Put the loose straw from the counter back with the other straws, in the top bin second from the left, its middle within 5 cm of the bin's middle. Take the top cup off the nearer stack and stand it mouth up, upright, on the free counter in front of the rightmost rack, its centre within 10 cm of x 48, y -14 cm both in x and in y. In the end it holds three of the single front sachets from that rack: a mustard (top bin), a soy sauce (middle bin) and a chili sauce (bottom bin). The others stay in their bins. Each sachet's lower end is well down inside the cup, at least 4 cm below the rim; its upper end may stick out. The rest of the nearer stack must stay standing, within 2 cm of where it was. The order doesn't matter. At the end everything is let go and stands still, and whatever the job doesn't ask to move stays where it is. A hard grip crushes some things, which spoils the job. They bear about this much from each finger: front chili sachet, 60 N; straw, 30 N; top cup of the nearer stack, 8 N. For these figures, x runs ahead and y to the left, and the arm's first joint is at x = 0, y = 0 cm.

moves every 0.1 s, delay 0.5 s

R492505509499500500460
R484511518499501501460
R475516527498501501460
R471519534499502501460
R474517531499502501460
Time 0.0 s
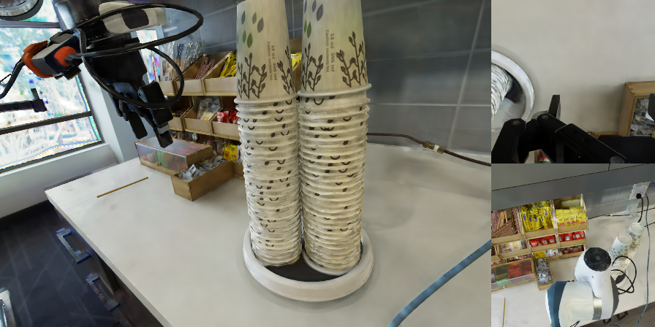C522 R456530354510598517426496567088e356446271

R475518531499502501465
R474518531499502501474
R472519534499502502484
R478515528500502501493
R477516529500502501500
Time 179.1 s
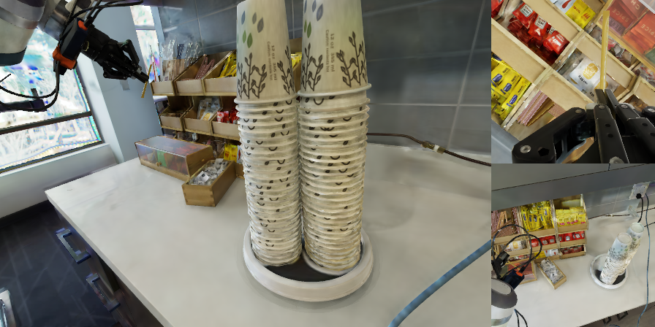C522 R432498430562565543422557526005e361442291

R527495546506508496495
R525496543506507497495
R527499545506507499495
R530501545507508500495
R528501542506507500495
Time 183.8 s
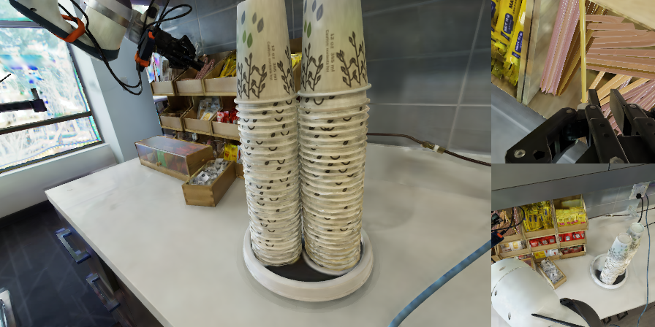C522 R460495470577556531437556554015e395454331

R486503448496494500500
R486506447496494501497
R485510446495493503514
R484514442495492504500
R488511452495494502500
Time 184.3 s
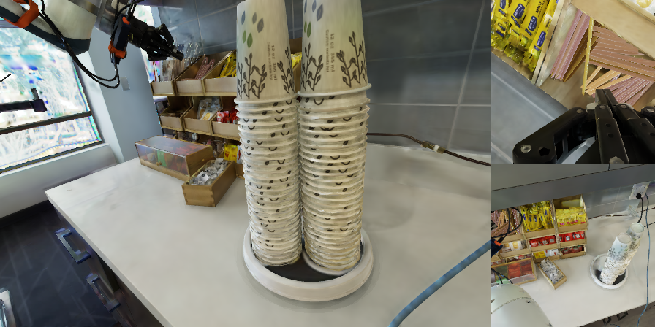C522 R450489458574555539433559545003e382445317

R492517452495496504491
R494525453493496506486
R497532451492495509489
R498527461494496506500
R502530465493497506500
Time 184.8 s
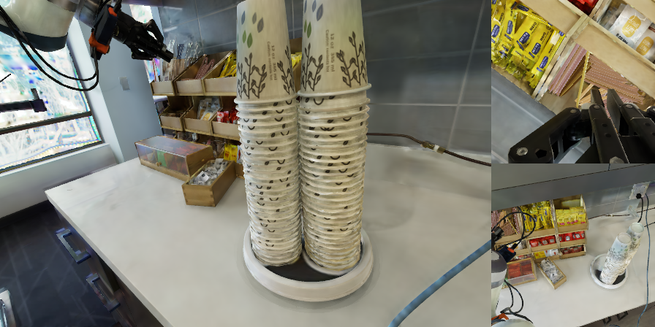C522 R446489445567560543426555538015e371442304

R506535468492498507500
R509541468491499510500
R508534475492499507497
R509535476492500508514
R510538476491500509500
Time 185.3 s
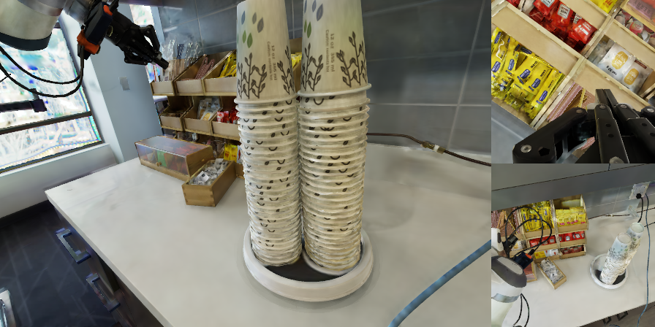C522 R446496430559569542419549532003e364441295

R513544475490500511500
R511537480491500508491
R512538481491500508486
R511539480490500510489
R513543477489500511500
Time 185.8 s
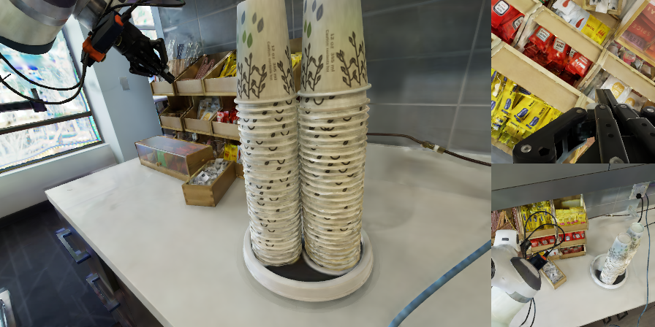C522 R451505421551577538415542530008e366441293

R510535481491500509500
R512535482491500509500
R512536481491500510500
R515540479490500512497
R512531484491500509514
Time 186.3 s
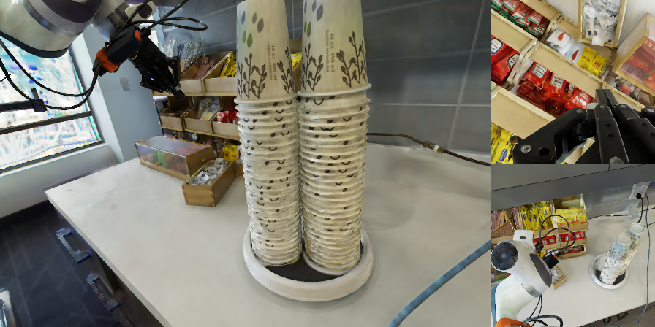C522 R458519413541586530410533529003e370441295

R514532485491500509500
R514534484491500510500
R517539480490500512491
R514531484491500510486
R516532483491500510489
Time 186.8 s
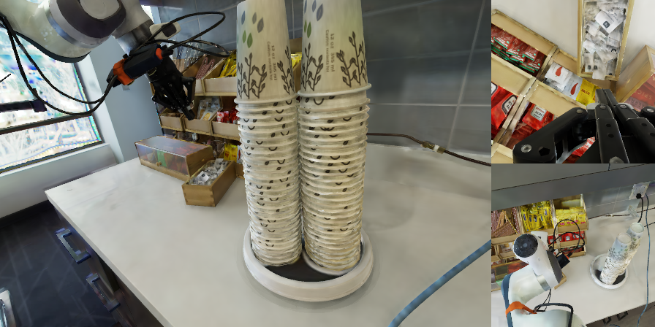C522 R464531405531592522407524529003e376441298

R517534482491500511500
R519538479490500512500
R516530483492500510500
R516532484492500510500
R515535483492500511497
